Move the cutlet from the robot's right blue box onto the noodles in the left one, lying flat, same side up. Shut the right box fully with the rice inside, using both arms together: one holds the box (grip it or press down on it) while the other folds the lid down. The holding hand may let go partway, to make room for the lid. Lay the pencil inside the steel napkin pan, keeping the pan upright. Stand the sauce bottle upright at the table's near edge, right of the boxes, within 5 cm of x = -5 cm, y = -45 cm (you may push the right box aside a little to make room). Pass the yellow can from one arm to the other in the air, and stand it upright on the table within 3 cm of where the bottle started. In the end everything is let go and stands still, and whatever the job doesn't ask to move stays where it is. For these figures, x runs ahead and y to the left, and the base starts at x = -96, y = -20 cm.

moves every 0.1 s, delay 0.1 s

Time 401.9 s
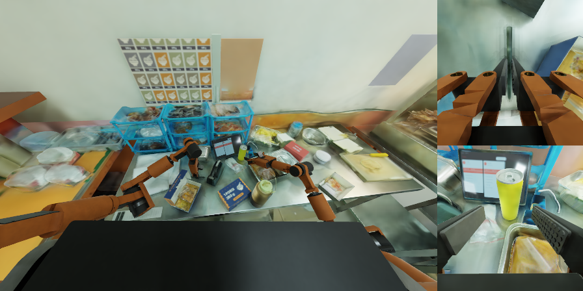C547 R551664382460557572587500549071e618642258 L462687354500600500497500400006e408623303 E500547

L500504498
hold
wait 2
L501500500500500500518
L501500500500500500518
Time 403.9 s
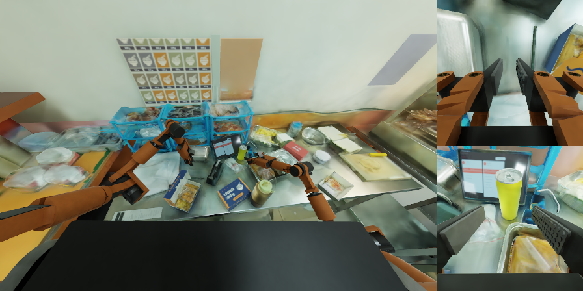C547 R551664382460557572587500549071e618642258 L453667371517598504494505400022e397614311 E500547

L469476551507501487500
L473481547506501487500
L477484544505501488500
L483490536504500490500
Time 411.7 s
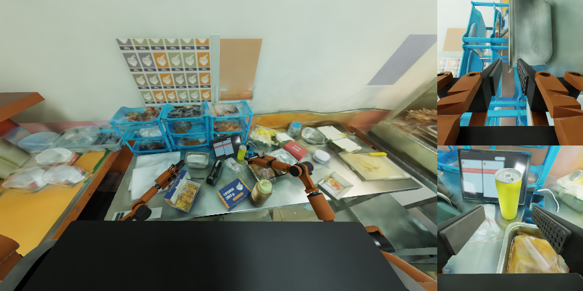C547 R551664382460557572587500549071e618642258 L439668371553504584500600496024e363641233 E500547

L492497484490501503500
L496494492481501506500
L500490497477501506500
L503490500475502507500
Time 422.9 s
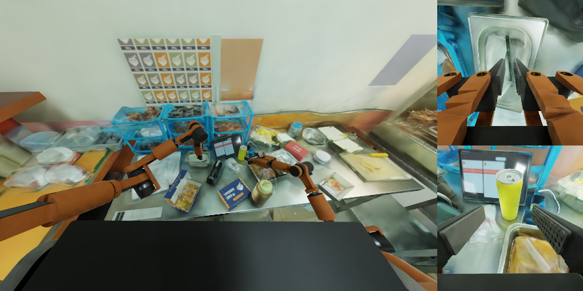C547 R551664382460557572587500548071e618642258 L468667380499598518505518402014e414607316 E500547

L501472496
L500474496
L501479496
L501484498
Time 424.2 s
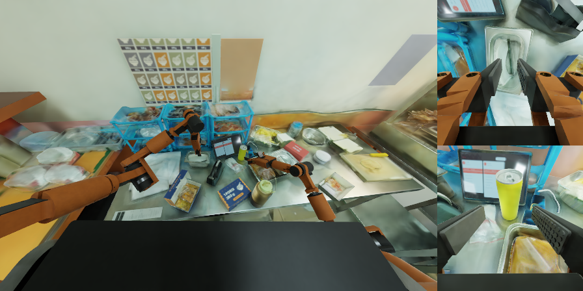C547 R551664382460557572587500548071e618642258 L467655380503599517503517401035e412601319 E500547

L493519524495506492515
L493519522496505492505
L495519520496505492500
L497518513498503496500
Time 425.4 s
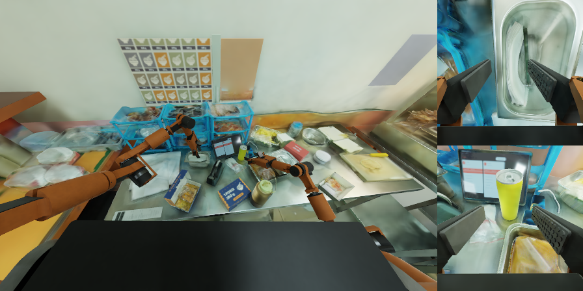C547 R551664382460557572587500548071e618642258 L464673393518598507493509401058e409598321 E500547

hold
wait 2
L499500497
L497501494
L496501492
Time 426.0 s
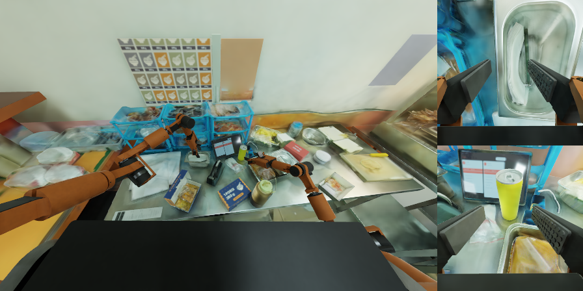C547 R551664382460557572587500548071e618642258 L464672393518598508494510401058e407599321 E500547

L496502491
L497501492
L496501492
L496501493
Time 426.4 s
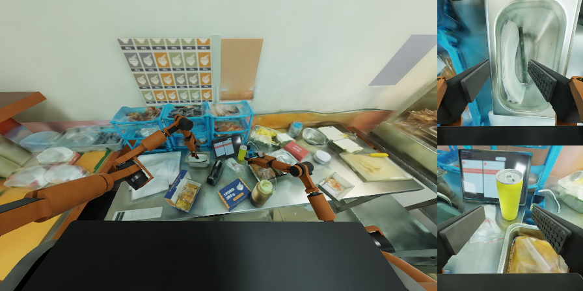C547 R551664382460557572587500548071e618642258 L463672389519598508494510401058e404602320 E500547

L497502494499499500500
L499501497
hold
hold
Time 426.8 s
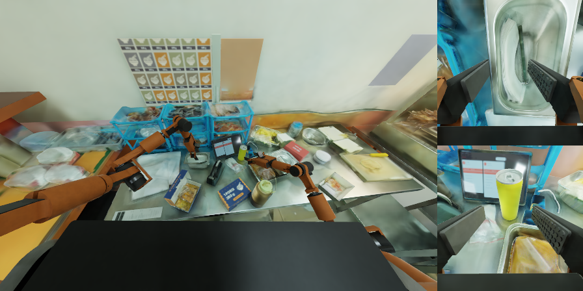C547 R551664382460557572587500548071e618642258 L462672388518598508495509401058e403603319 E500547

hold
L500499503500501501500
L500497505
L500490504
L500484502
L500478498
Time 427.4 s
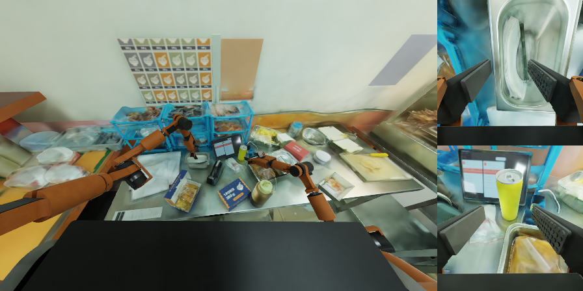C547 R551664382460557572587500548071e618642258 L461671389517598507494508401058e403601320 E500547

L501475494
L501476493
L500479493
L500483494
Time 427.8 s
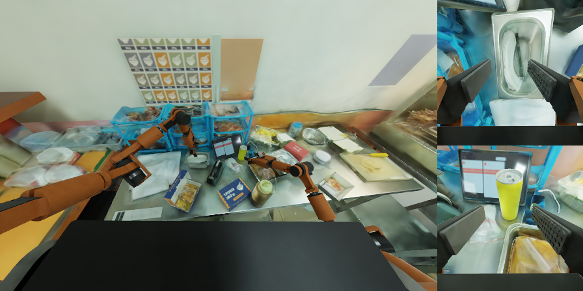C547 R551664382460557572587500548071e618642258 L462661386517598507493508401058e402599321 E500547

L501487495
L501493497
hold
hold
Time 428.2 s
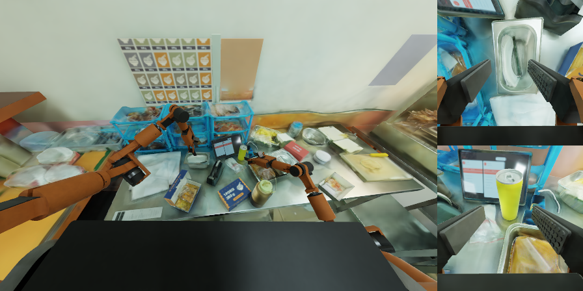C547 R551664382460557572587500548071e618642258 L462656384517598507493509401058e402598321 E500547

hold
hold
hold
hold
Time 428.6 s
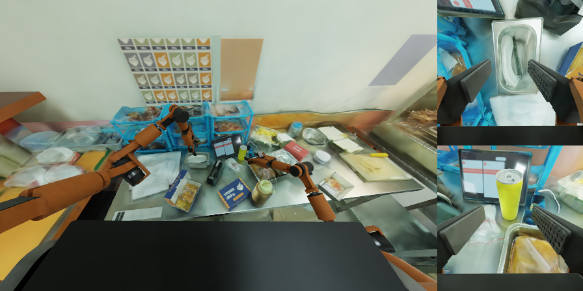C547 R551664382460557572587500548071e618642258 L462656384517598507493509401058e402598321 E500547

hold
hold
hold
hold
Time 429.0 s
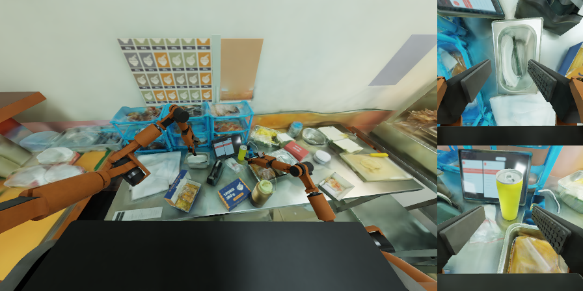C547 R551664382460557572587500548071e618642258 L462656384517598507493509401058e402598321 E500547

hold
hold
hold
hold
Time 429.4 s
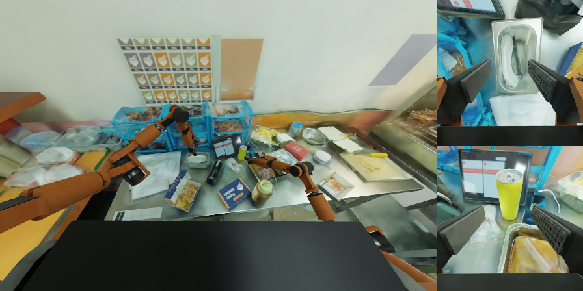C547 R551664382460557572587500548071e618642258 L462656384517598507493509401058e402598321 E500547

done
